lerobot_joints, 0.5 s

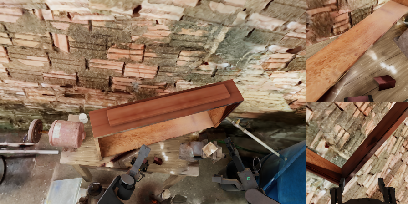R joints 54 88 -103 -113 -46 42 -39, 451 -295 284, 93 33 17, -34 55 76, 70. L joints -3 26 33 -107 -31 52 9, 432 74 39, 57 -34 -75, -51 -86 1, 44. Camera 158 180 1179, 47 -14 -87, -6 -99 13
{"right_j1.pos": 53.6, "right_j2.pos": 87.8, "right_j3.pos": -103.3, "right_j4.pos": -112.7, "right_j5.pos": -45.6, "right_j6.pos": 42.3, "right_j7.pos": -39.3, "right_grip.pos": 99, "left_j1.pos": -3.4, "left_j2.pos": 26.3, "left_j3.pos": 32.9, "left_j4.pos": -107.4, "left_j5.pos": -31.4, "left_j6.pos": 52.0, "left_j7.pos": 9.0, "left_grip.pos": 62}

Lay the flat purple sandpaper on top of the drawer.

{"right_j1.pos": 53.6, "right_j2.pos": 87.8, "right_j3.pos": -103.3, "right_j4.pos": -112.7, "right_j5.pos": -45.6, "right_j6.pos": 42.3, "right_j7.pos": -39.3, "right_grip.pos": 99, "left_j1.pos": -8.9, "left_j2.pos": 30.7, "left_j3.pos": 34.2, "left_j4.pos": -111.5, "left_j5.pos": -32.0, "left_j6.pos": 54.6, "left_j7.pos": 3.1, "left_grip.pos": 54}
